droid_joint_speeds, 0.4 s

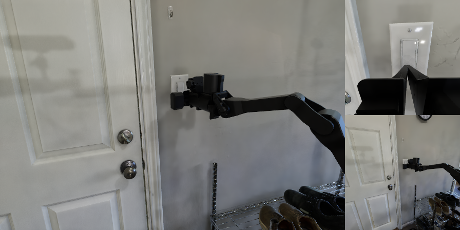R joints 13 123 111 15 18 -1, 645 91 378, 99 -9 5, -9 -100 1, 0. Camera -17 606 526, 79 -55 -26, -58 -82 -3

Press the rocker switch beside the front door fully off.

[-0.02, 0.08, 0.12, -0.04, -0.02, 0.00, 1.00]
